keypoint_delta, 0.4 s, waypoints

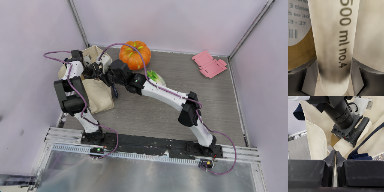R -208 664 479, -83 31 46, 49 1 87, 2. L -271 824 575, 26 87 41, 88 -39 26, 58. Camera 929, 2 87 49, 100 -2 0

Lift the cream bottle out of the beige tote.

R498502501503504503499504495 L493473487463516490534484512
